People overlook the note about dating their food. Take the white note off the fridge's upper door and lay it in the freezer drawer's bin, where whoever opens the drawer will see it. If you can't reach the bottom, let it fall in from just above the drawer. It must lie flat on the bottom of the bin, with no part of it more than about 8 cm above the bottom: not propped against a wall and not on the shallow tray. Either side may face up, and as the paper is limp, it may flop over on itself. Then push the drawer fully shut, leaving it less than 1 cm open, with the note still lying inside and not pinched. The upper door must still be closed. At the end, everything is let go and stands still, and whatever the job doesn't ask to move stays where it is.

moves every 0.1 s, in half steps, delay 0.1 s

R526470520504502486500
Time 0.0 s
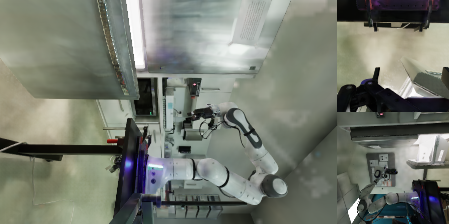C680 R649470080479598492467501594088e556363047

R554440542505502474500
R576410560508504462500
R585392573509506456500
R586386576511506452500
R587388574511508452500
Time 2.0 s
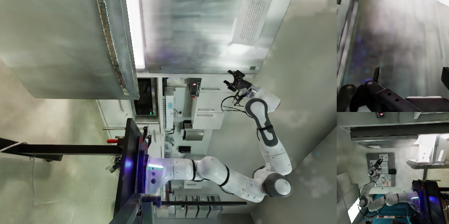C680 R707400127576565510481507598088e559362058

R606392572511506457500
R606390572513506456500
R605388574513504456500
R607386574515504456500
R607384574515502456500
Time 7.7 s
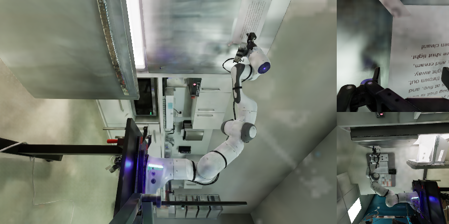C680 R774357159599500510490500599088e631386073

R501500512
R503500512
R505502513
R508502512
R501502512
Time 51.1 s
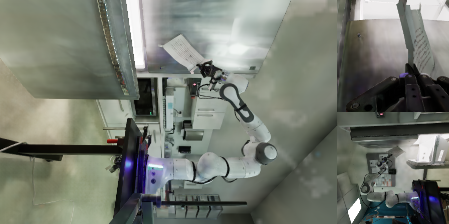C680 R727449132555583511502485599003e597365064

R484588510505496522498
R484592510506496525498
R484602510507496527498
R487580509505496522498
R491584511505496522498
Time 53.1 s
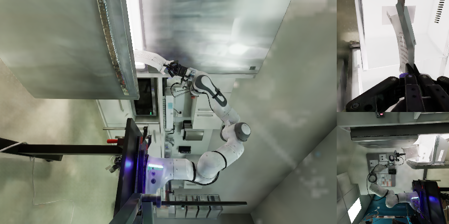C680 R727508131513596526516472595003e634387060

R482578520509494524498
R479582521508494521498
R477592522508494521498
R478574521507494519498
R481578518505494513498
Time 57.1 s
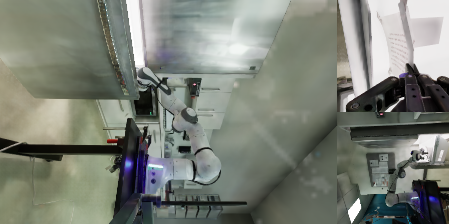C680 R728608137504593538519462591003e648472073

R479524532501494507498
R479522532499494506498
R479514532499492506498
R479510532499490506498
R478508525501492507498
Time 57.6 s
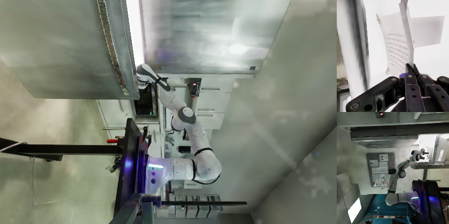C680 R729610139504593537520463591003e645475079

R477508518501492507498
R476510515501492507498
R474510515501492507498
R478508514502494505498
R485506513
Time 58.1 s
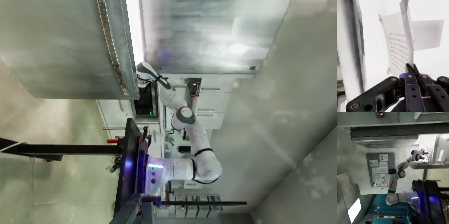C680 R727611140501593537519463591003e643476082

R492502507
hold
hold
hold
hold
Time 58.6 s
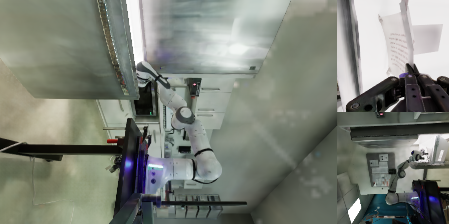C680 R726611142500593538518463591003e643477083

hold
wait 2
R505474524
R508448550504502500498
R510424575507502499498
R510408590507502499498
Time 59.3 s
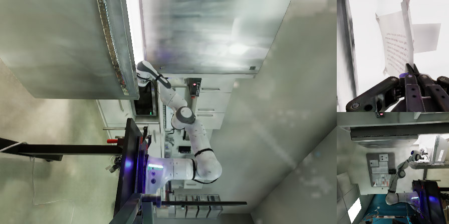C680 R727609144501592539517462591003e643476084

R504402594506502501498
R501402590505504502498
R499406585505504502498
R496408582507504503498
R495410579507504503498
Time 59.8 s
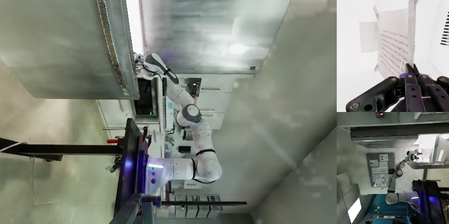C680 R731592162503590544515456589003e644467090

R495410579506504505498
R494408581505504504498
R494408583505504504498
R495408583505504504498
R497408584505504504498
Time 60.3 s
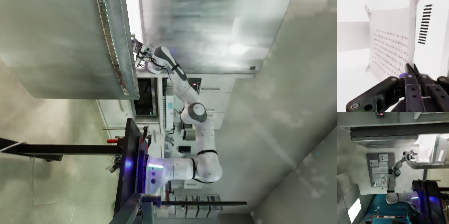C680 R733576177504588548515452586003e644460094

R498436558505504504498
R499462532
R496486509
R496498500
R494498499
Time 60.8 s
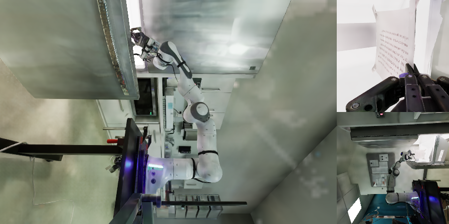C680 R734567186504586550515450585003e643457097

R496498500
R496498500
R496498500
R496498498
R496498498
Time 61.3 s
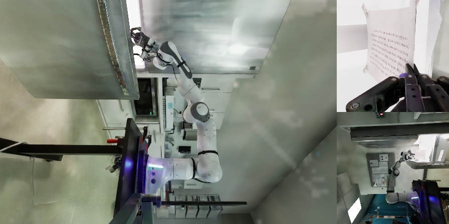C680 R733567186504586550518450585003e643457097

hold
hold
hold
hold
hold
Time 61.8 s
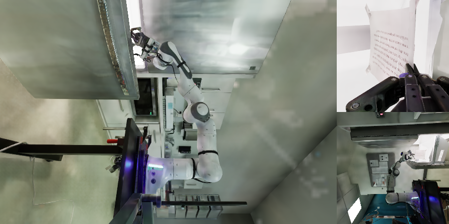C680 R733567186503586550517450585003e643457097

hold
hold
hold
hold
hold
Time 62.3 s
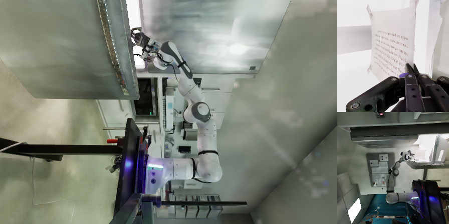C680 R733566186503587550517450585003e643456097

hold
hold
hold
hold
hold
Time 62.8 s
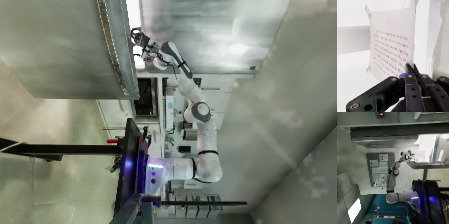C680 R733566186503587550517450585003e643456097

R502500501499500497537
R502500501499500497537
R502500501498500499534
R500500500500500500525
R499500502500500500516
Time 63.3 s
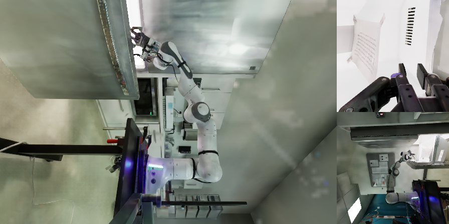C680 R733566186504587550517450585027e643456097

R499500502500500500507
hold
hold
hold
hold
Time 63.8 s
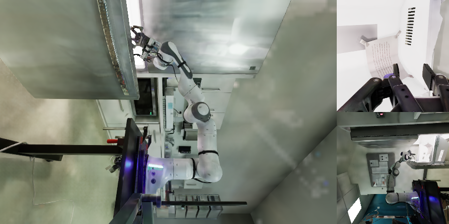C680 R733566186504587550517450585039e643456097

hold
hold
hold
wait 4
R491472481495486496540
R481442463491470491540
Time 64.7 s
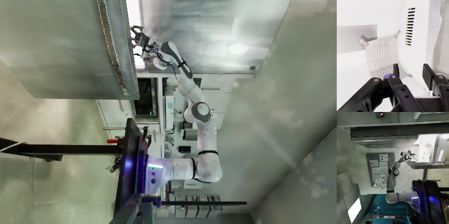C680 R733566186504587550517450585041e643454097

R472416446487456490540
R463398431485450489536
R454394422484446491527
R441396416482444492518
R430406416481442494509
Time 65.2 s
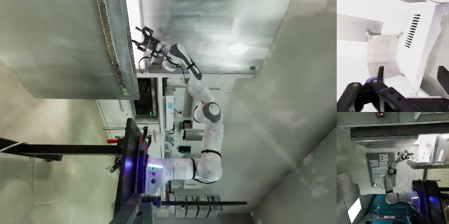C680 R732552179501590544493456589082e646437093

R423414417481442494500
R417426417484442493500
R414436418484442493500
R430456436489456495500
R428466437489456495500
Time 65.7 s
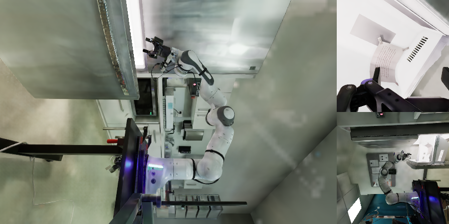C680 R723538167495594534463467587087e644415087

R423472437489454495500
R433478448491460496500
R430482446492460494500
R425484442493458492500
R433488450494462493500
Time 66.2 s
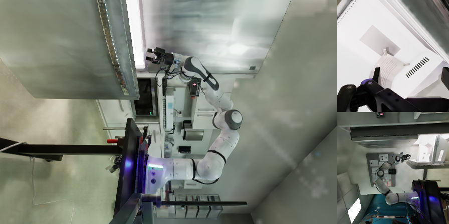C680 R712535157491597525444475579087e640404084

R430492446495460491500
R428494446493458490500
R432494452495460491500
R428494450496458489500
R427494447494456489500
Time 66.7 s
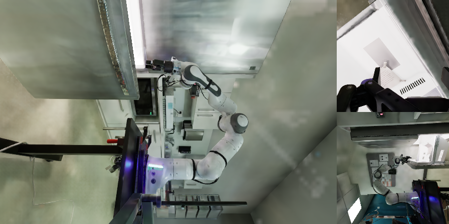C680 R700536146491598516428482567087e636396081

R434494453496460489500e466454487
R433494450495460491500
R432494445494458489500
R442494450492460488500
R439494446492458488500
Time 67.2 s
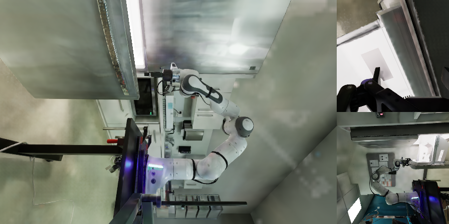C680 R687538136492599510415488551087e631389079

R439494451492458488500
R444494455492460488500
R463492470495470491500
R471490476497472492500
R478490481497474492500
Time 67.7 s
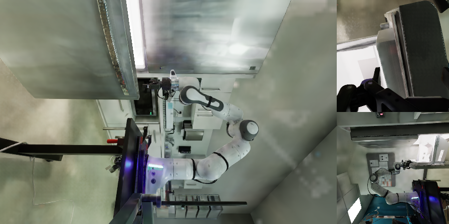C680 R676539127495600503406494535087e626384078

R481490483497476492500
R482492486499478493500
R487492490499478493500
R490492493501480494500
R494492495500482496500
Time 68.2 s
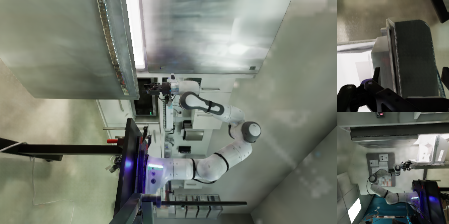C680 R671540122497600501404497526087e623381078

R495492496500482496500
R495492496498482495500
R500492500501484494500
R503492503500486496500
R507492508502488496500
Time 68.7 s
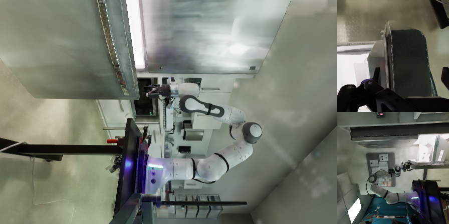C680 R668540120498600499402498521087e622380078

R511490509502490496500
R511492509502490496500
R511492509502490496500
R509494509502492496500
R508496506
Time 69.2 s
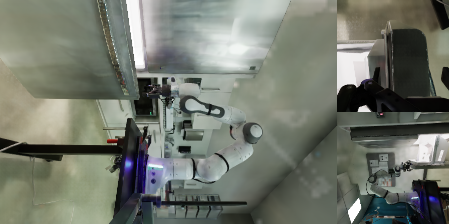C680 R669539120499600500402499518087e622380078

R505498504
hold
hold
hold
R502524501
R502544501
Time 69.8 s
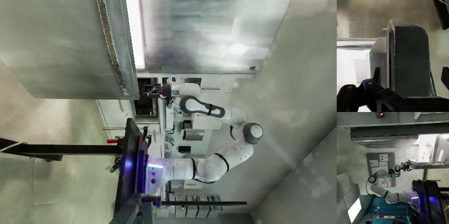C680 R669539121500600500401500516087e621380079

R500558500
R498554504
R502554505
R505548509
R505544509
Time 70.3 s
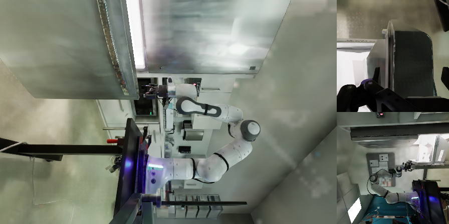C680 R669545120501600500401501515087e624383081

R505542509
R503540508
R503538508
R503536508
R503536508
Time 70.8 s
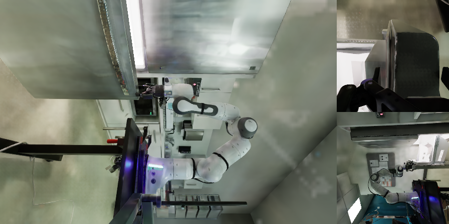C680 R669549120501600500401500514087e627387083

R503530508
R503524508
R501518507
R502516505
R502512505
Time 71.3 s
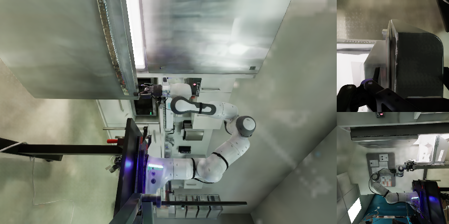C680 R669552120500600500401500515087e629389085

R501510503
R501506503
hold
hold
hold
